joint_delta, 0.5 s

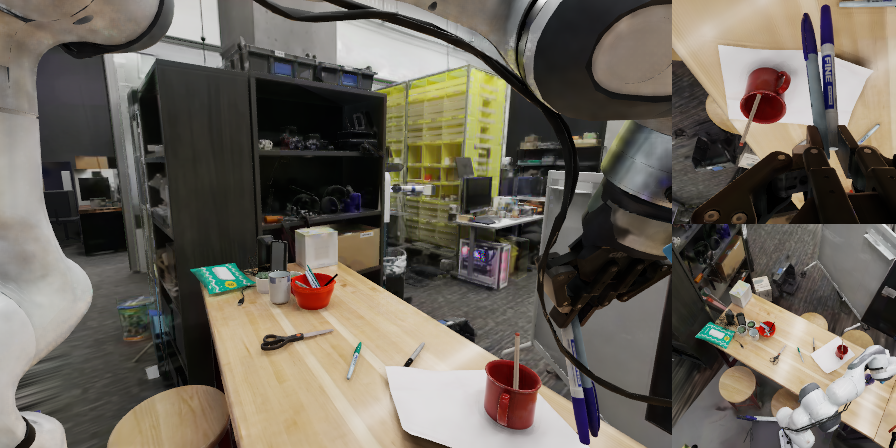R joints -48 6 -12 -107 30 108 -110, 386 -443 291, 36 25 -90, -63 78 -3, 17. Camera -38 -409 460, 82 54 -19, 55 -84 0

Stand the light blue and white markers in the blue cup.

R431631470635555448473483
